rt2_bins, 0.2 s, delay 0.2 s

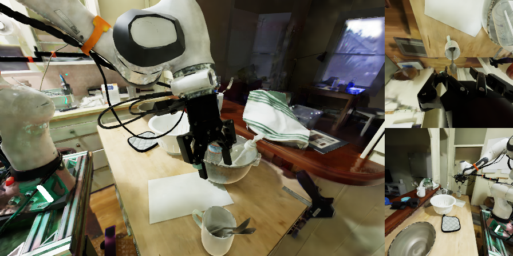R 451 -378 235, 9 -40 -91, 98 17 2, 70. Camera 282 -588 473, 40 79 -46, 90 -43 3

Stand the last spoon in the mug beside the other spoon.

0 128 128 127 129 128 128 51
